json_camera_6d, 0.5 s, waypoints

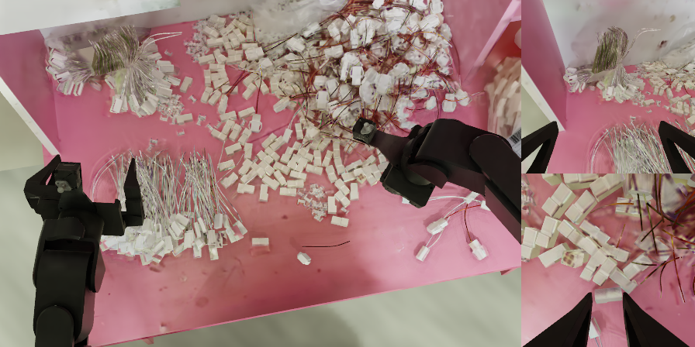R 202 9 1097, -19 23 96, 49 -82 29, 31. L -223 -10 992, 5 -78 63, 100 5 -2, 99. Camera 1053, 0 -33 -95
{"right": {"position": [0.202, 0.009, 1.097], "rotation": [-0.851, -0.524, -0.042, 0.491, -0.821, 0.292], "gripper": 0.031}, "left": {"position": [-0.223, -0.010, 0.992], "rotation": [0.016, -0.625, -0.780, 0.999, 0.048, -0.018], "gripper": 0.099}}

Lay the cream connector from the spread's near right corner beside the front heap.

{"right": {"position": [0.202, 0.009, 1.097], "rotation": [-0.851, -0.524, -0.042, 0.491, -0.821, 0.292], "gripper": 0.020}, "left": {"position": [-0.222, -0.009, 0.994], "rotation": [0.016, -0.625, -0.781, 0.999, 0.048, -0.018], "gripper": 0.099}}
